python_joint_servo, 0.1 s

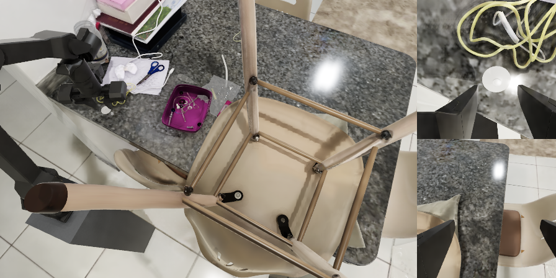R joints 1 69 74 -46 0 0, 348 -391 277, 76 2 -65, 2 -100 0, 86. L joints 12 103 67 -54 0 -13, 307 462 26, 0 0 -100, 42 -91 0, 39. Camera 21 -10 648, 43 17 -89, 36 -93 0
right.servo_j([0.022, 1.212, 1.296, -0.796, 0.001, -0.001])
right.gripper.move(0.086)
left.servo_j([0.201, 1.801, 1.174, -0.943, 0.003, -0.229])
left.gripper.move(0.039)

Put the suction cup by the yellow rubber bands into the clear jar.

left.servo_j([0.203, 1.815, 1.171, -0.927, 0.003, -0.227])
